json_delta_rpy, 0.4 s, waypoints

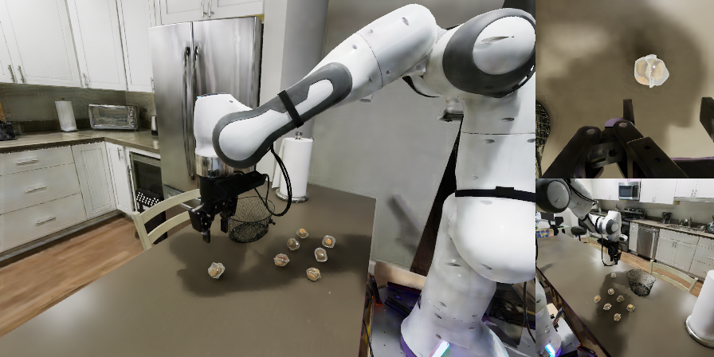R 558 152 137, -1 0 -100, 16 99 0, 56. Camera 224 558 483, 40 -85 -33, -89 -45 7

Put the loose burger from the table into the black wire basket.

{"arm": {"position": {"x": -1.9, "y": -0.9, "z": -86.4}, "rotation": {"roll": 0.2, "pitch": -0.3, "yaw": 23.4}, "grip": 0.63}}
